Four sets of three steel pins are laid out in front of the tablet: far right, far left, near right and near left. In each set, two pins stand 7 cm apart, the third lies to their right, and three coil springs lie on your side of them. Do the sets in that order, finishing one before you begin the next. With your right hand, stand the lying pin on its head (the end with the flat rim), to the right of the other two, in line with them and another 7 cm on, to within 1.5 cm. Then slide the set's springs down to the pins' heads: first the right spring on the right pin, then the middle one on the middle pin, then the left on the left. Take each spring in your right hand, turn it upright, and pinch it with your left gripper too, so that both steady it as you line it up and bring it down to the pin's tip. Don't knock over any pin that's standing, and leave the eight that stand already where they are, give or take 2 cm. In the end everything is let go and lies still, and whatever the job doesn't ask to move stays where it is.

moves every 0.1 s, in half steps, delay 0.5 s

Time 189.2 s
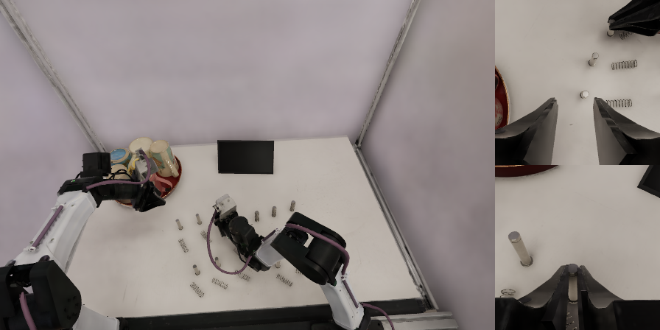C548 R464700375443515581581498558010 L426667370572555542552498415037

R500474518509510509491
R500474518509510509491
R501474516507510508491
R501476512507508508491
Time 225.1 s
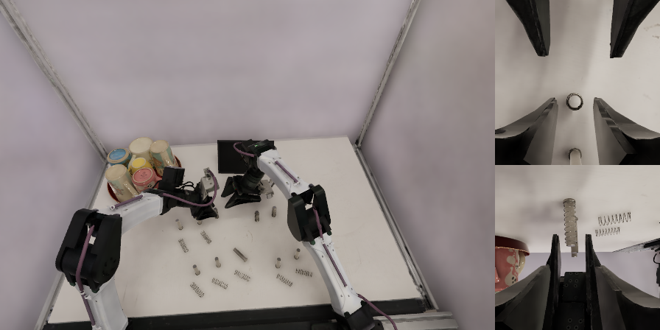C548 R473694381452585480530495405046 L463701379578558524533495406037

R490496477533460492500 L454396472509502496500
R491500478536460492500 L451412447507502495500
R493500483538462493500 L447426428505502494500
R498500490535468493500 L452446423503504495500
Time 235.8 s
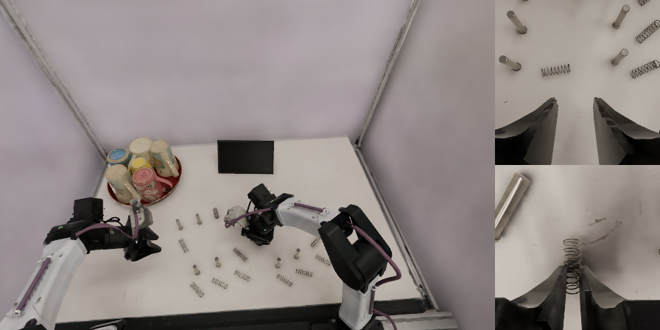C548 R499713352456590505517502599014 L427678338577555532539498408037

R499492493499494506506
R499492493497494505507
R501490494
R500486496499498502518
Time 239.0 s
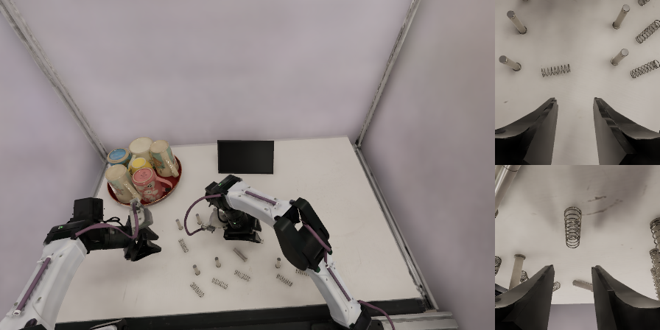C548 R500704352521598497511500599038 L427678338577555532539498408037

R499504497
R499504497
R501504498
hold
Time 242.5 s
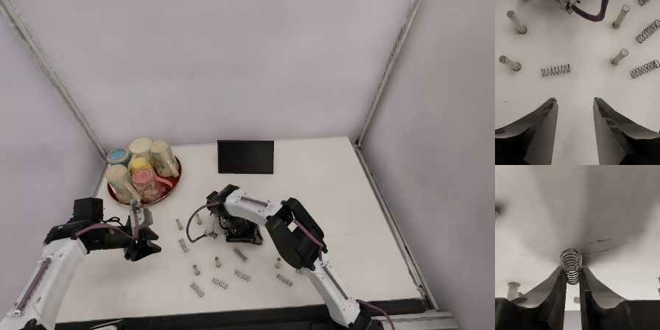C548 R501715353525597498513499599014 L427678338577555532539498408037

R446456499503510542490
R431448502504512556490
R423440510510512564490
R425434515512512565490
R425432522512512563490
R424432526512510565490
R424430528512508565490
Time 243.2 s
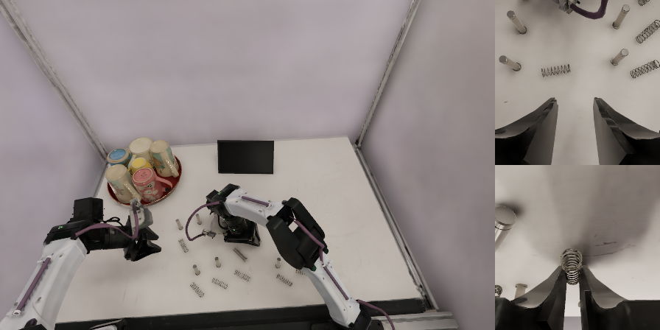C548 R498714351517598495515503599014 L427678338577555532539498408037

R423426527513506566490
R421416531514506568490
R420410533514504568490
R420404533515502571490
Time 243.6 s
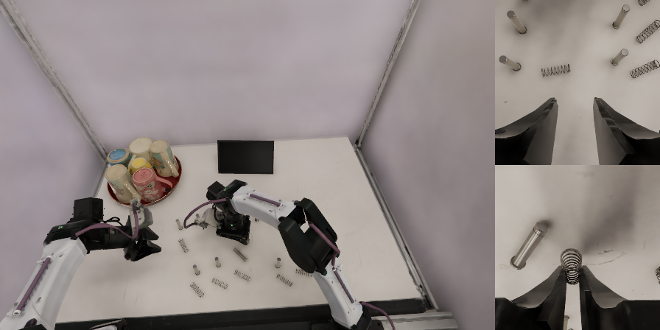C548 R487709351490599496519506598014 L427678338577555532539498408037

R422400534515500571490
R424398533518498570490
R423392535518496570490
R428388535519492571490
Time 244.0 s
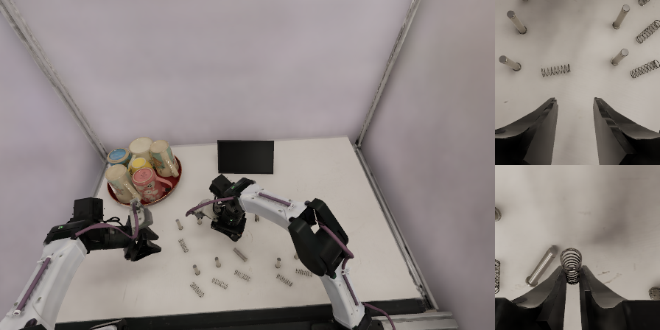C548 R478704353465594498520510597014 L427678338577555532539498408037

R430386536520490574490
R434388536521488572490
R437388535523486573490
R437398539526484572490 L510496521500506500500
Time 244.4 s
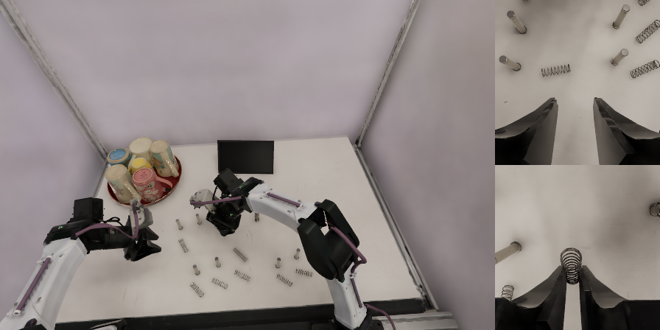C548 R470699355444583499519514597014 L427678338577555532539498408037

R438412542527482573490 L521492542500512500500
R441444553528484564490 L531488566502518501500
R442482560525486556490 L538484578504522500500
R457506552520488540490 L530484568506516501500
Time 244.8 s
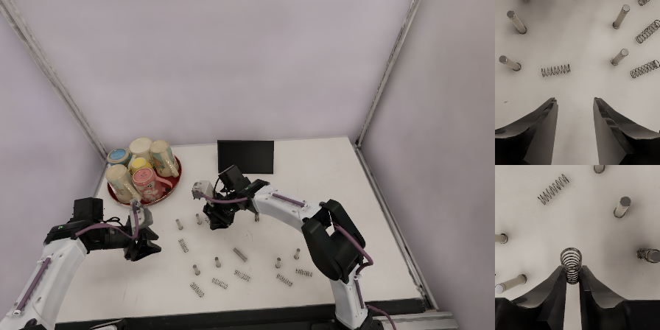C548 R460691358422563499511516598014 L427678338577555532539498408037

R466522548515492528490 L531486570507518499500
R473514547516496522490 L535486572507520499500
R475492543518498521490 L530488563505518498500
R481474540518500518490 L537492562504520500500
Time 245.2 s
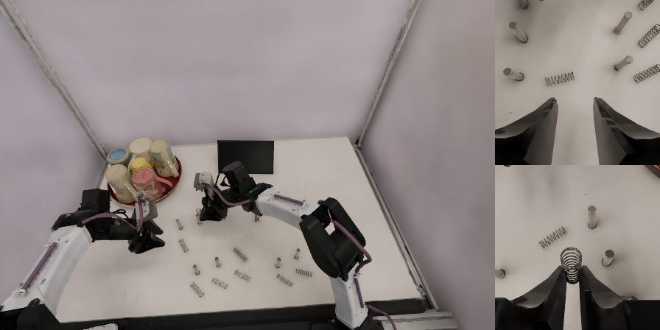C548 R452685363408539497501511599014 L430678343579556525534495406037

R488458532517500515490 L538494556503520499500
R491448529517502515490 L537492551504520497500
R492450528518502514490 L537500546504520497500
R493456526514502512490 L531506532501516498500
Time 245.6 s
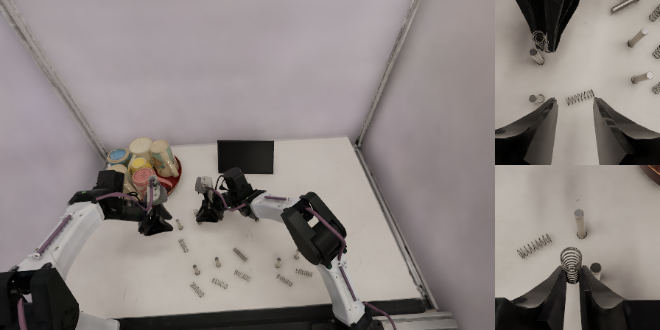C548 R447696367405531493496511599014 L435677355581556519525497403037

R496458525514502512490 L532502526502516496500
R495460522512502511490 L531500523502514496500
R499470515510502507490 L524498515502512496500
R497480505504500505490 L521502511502510496500
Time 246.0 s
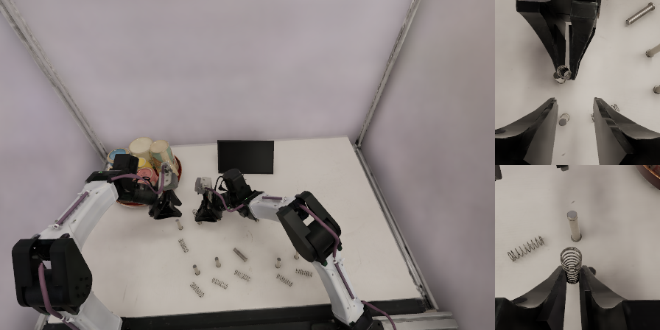C548 R446697368405529493495509599014 L440676366582556513517498402037

R497486501 L520504506502510496500
R498488499 L521506504500508496500
R499492497 L520508506502508496500
R501496498 L520508506502508496500
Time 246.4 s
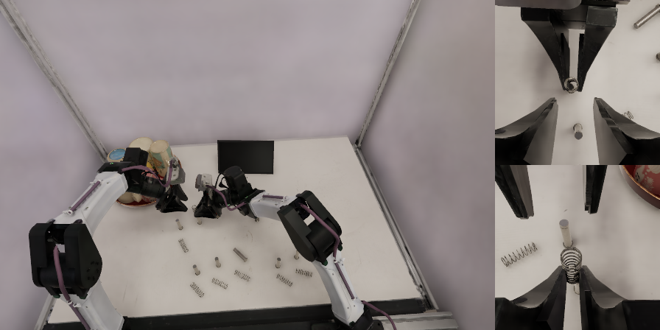C548 R446694371403526495496505600014 L444678371582556509512498401037

R501496498 L520504506503506495500
R501496498 L515500506503506495500
R501496498 L512496504505504496500
R501496498 L512494504505504496500
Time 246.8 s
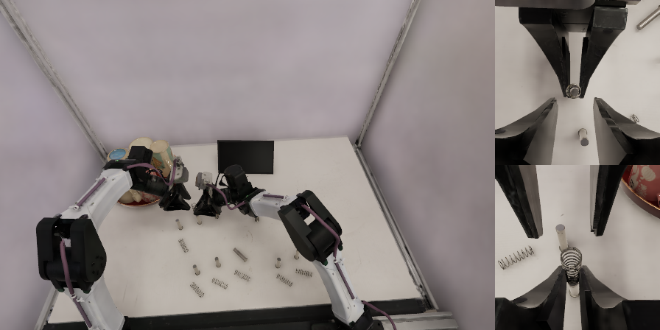C548 R445692372403524495496503600014 L446679373582557506509497400037

L512494504505504496500
L510494503505504496500
L510494503505504496500
L507494504505504496500
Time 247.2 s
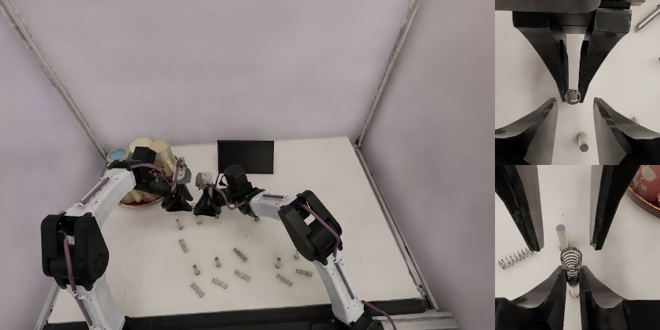C548 R445692372403524495496503600014 L447681373582557504508496400037

L505496503
L504498502
hold
hold
R501504498
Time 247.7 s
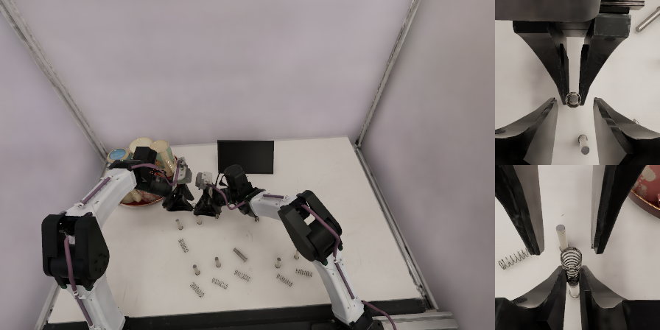C548 R445692372403524495496503600014 L448681373583556504507497400037

R501506498
R501504498
R501504498
R501504498
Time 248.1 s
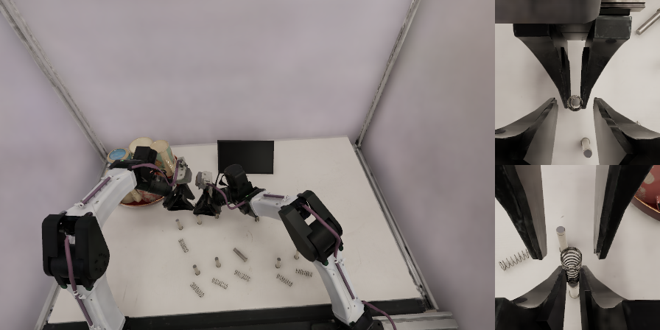C548 R445691372403524495495503600014 L448680373584555504506498400037

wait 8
L500508500
R503504499 L502514501
R503504499 L502518501
R502504501 L500520500
R500504500 L499522497
L498522495
L497520492496498500494
L498518490495498502494
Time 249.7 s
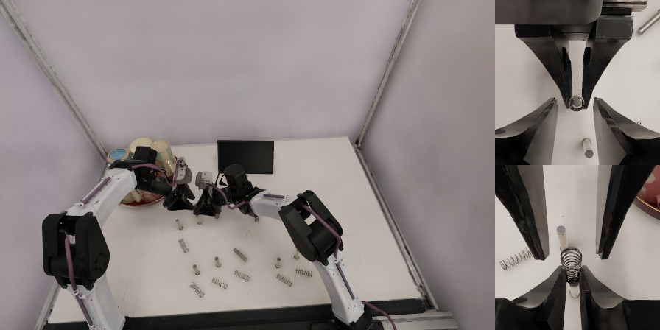C548 R445691372403524495496503600014 L448680374584555504506499400037

L499518488495498502491
L498514490495498502494
L498512490495498502491
L498504495497498501494
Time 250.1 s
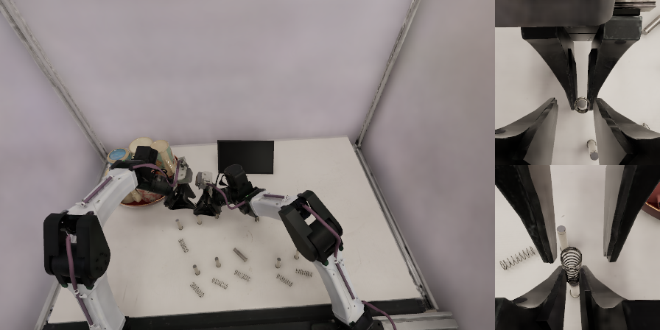C548 R445692372403524495496503600014 L449681375584554505505501400036

L499500497499498502488
L498498499500500500491
L498496499500500500494
L497494501
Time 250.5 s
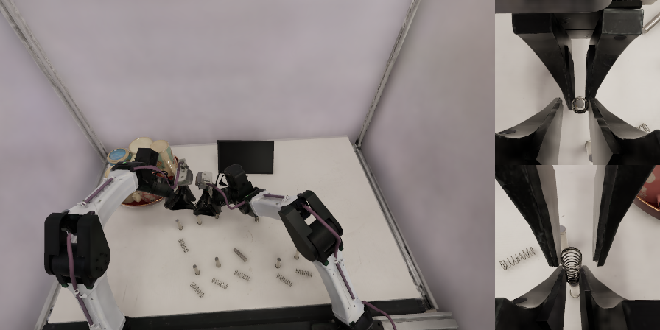C548 R445692372403524495496503600014 L449683374584555504505500400027

L497494501
L497494501
R500508500 L497500501
R500514500502500501490 L497506501
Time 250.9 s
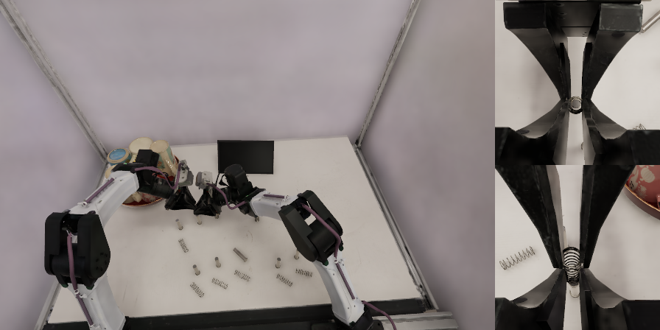C548 R446692372403524495496503600014 L449684373584555504506498400015

R500518500 L499510502
R500522500 L500516500502500501500
R500528500 L500520500
R500524500 L499518502
R498518504 L496512503
R497514505 L495508504
R495514504 L495506504
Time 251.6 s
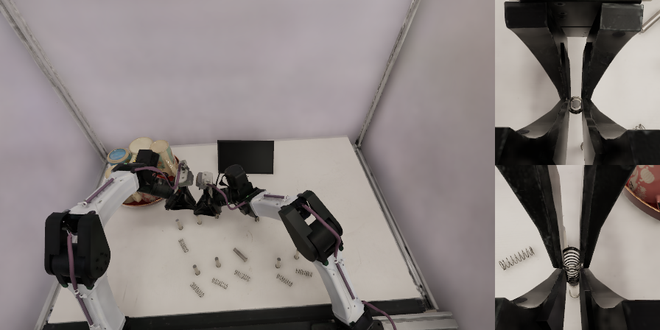C548 R446692372403524495496503600014 L449684373584555504506498400015

R495514504 L497506505
R495514504 L497506505
R495512504 L497506505
R496512503 L496504503
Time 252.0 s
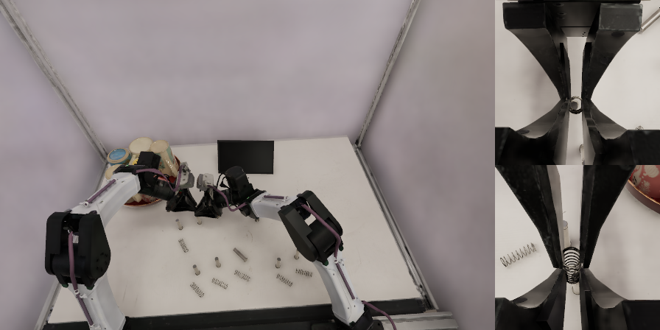C548 R446693371403524495496504600014 L449685373584554503505497400015

R497508501
R500506500
R500506500
R501506498
R501504498
R501504498
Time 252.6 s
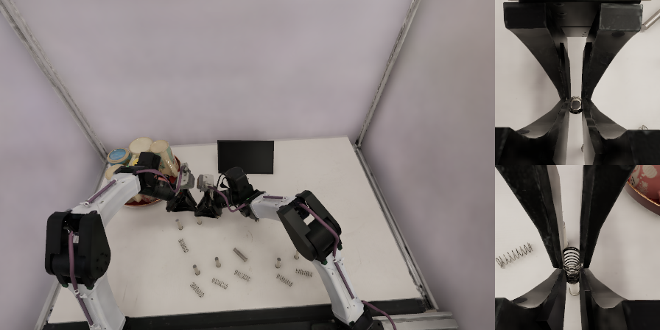C548 R446694372403523495496502600014 L449686373583555504506499400015

R501504498
R501504498
R501504498
R501504498
R501504498
R500504500
R501504498
R501504498
R501504498
R501504498
R500504500
R501502498 L500500500
R501502498500500500490
R501506498 L500504500498500499500
R501508498 L499508497
R501512498498500499490 L499510497496500500500
R501514498 L501514498
R501518498 L501516498493500501500
R502520501497500496490 L500518500493500501500
R502522501 L500522500493500501500
R502522501 L502520501493500501500
R502516501 L501514503
R502512501 L501510503
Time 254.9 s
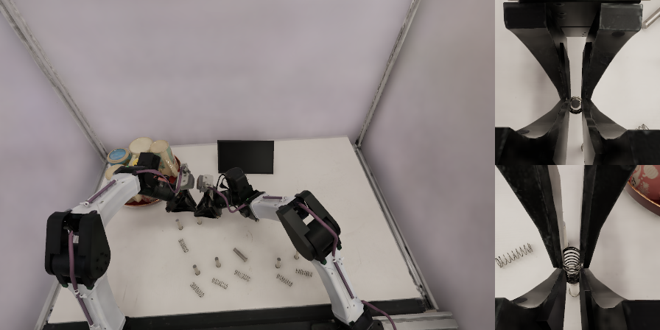C548 R445695372403523495495502600014 L449687373583555504506499400015

R502510501 L501508503
R502508501 L501506503
R502508501 L501506503
R502506501 L501504503
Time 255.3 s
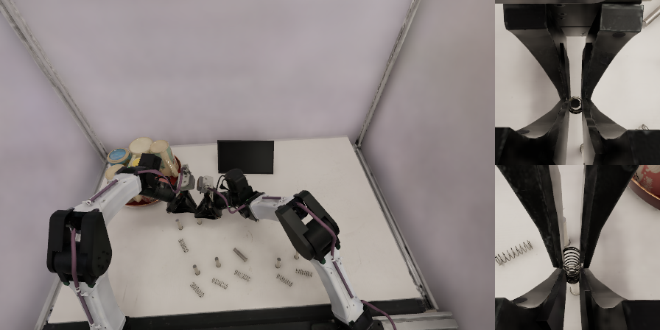C548 R446697371403524494495503600014 L449689373583556503505497400015

R502504501
hold
L501496503
L501496503
L501496503
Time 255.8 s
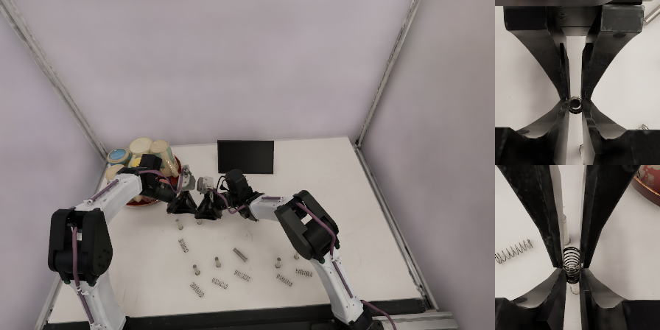C548 R446698371403524494495504600014 L449690373583556502505495400015

L501496503
L501496503
L501496503
L501496503
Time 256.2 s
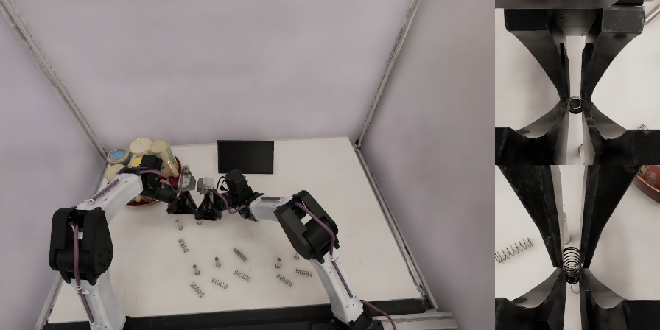C548 R446698371403525494495504600014 L449690373583556501505494400015

L501496503
L501498503
L501496503
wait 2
L500500500
R501502498
L501502498498500499507
L501504498498500499507
L499504497498500499505
R495488502 L500508496
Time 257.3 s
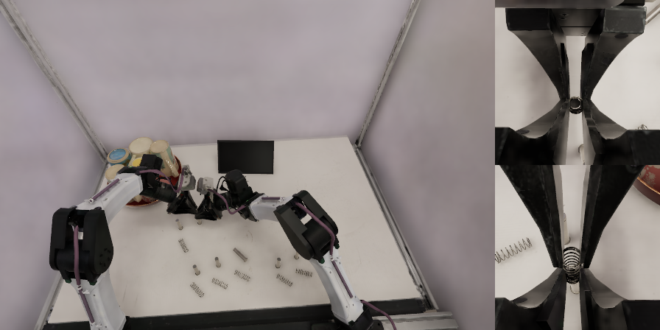C548 R446698371403524494495503600014 L449690373583556501505494400015

R495486502 L500508496
R495488502 L498508495
R495488502 L500508496
R495488502 L500508496
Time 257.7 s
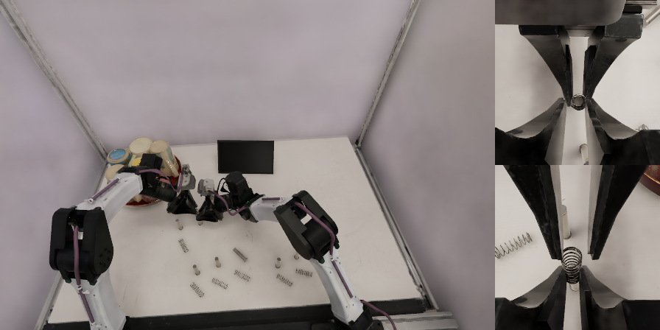C548 R446700371404526495496504600014 L449690373583556502506495400021

R495488502 L500508496
R495488502 L500508496
R495488502 L500508496
R495488502 L500508496
R496490503 L500508496
R497492501 L500508496
R498494499 L500508496
R498496499 L500506496
L500506496
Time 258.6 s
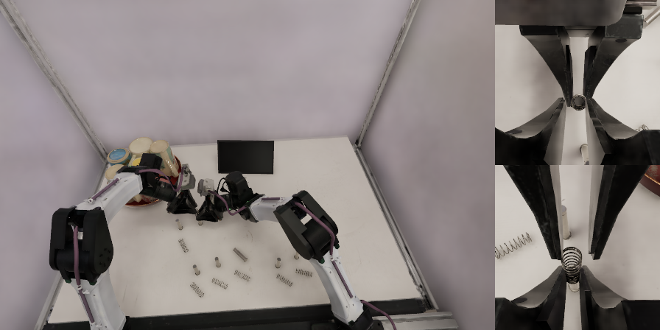C548 R446700371404526495496504600014 L449689373583556502506495400021

L500506496
L500504496
hold
hold
